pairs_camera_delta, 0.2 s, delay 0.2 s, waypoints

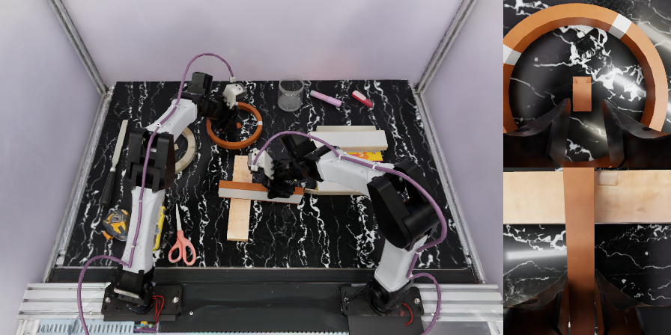R 52 69 1005, -67 36 65, 6 -85 53, 22. L -64 -148 1169, 67 5 74, 50 71 -50, 37. Camera 949, -2 -52 -85

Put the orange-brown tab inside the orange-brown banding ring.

R: position x=-1 y=+0 z=+0 rotation rx=-0.2 ry=+0.0 rz=-0.1 grip=-22 | L: position x=-4 y=-43 z=-61 rotation rx=+2.2 ry=-0.3 rz=-0.6 grip=+1
